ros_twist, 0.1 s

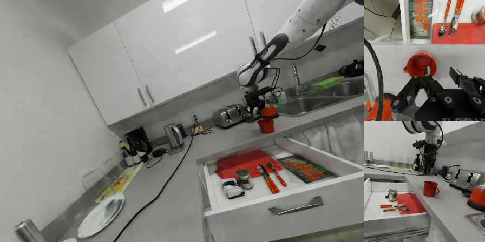R 654 -207 141, -1 0 -100, 73 68 0, 44. Camera 390 633 413, 77 -62 -14, -62 -68 -38

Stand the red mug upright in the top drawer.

twist: {linear: {x: 0.021, y: -0.042, z: -0.083}, angular: {x: 0.00, y: 0.00, z: 0.00}}
gripper: {position: 0.045}
